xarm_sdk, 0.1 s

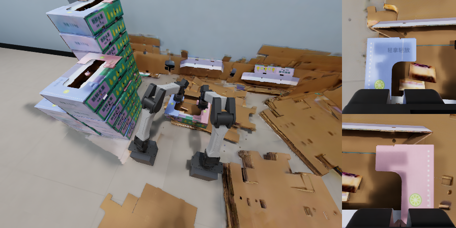R 426 -149 201, 42 -8 -90, -5 -100 6, 0. L 447 68 216, 48 7 -88, -5 -99 -11, 0. Camera -177 -25 959, 55 13 -83, 24 -97 0
right.set_servo_cartesian([426.3, -149.3, 200.8, 175.9, -25.2, -1.0])
right.set_gripper_position(0)
left.set_servo_cartesian([447.4, 68.2, 215.8, -173.1, -28.0, -6.1])
left.set_gripper_position(0)

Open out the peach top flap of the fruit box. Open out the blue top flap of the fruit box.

right.set_servo_cartesian([465.3, -141.3, 171.4, 179.3, -25.5, -3.5])
left.set_servo_cartesian([480.8, 59.8, 171.9, -170.2, -25.1, -8.4])
